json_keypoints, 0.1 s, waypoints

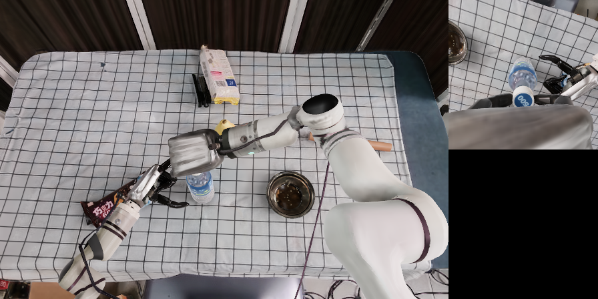R 443 25 222, 0 0 -100, -25 97 0, 29, tips -12 94 118, -26 120 141, -27 81 82, -41 82 70, -57 80 61. L 441 63 104, 2 -96 -27, 100 2 2, 97, tips -17 64 141, -9 150 147, 9 80 90, 27 80 84, 43 78 76. Camera 209 -42 856, 40 0 -92, -2 -100 -1
{"right": {"points": [443.4, 24.7, 341.7, 448.9, 1.4, 221.6, 436.9, 48.6, 221.8], "thumb": [-11.9, 94.2, 118.0], "index": [-25.7, 120.2, 140.7], "middle": [-26.8, 81.0, 81.7], "ring": [-41.5, 81.7, 70.5], "little": [-56.5, 80.0, 60.7]}, "left": {"points": [438.0, 178.3, 136.6, 499.1, 64.0, 104.6, 381.9, 62.0, 102.7], "thumb": [-16.8, 64.3, 140.7], "index": [-9.4, 150.2, 146.9], "middle": [9.5, 80.3, 89.5], "ring": [26.7, 80.4, 83.8], "little": [43.5, 77.7, 76.2]}}

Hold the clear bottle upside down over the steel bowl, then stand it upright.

{"right": {"points": [443.4, 23.9, 341.8, 445.3, 14.2, 221.8, 440.4, 33.6, 221.8], "thumb": [-12.0, 94.1, 118.1], "index": [-25.7, 120.1, 140.7]}, "left": {"points": [437.5, 160.8, 130.8, 501.6, 46.3, 99.9, 378.8, 43.6, 99.4], "thumb": [-16.8, 64.4, 140.7], "index": [-9.4, 150.1, 146.9]}}
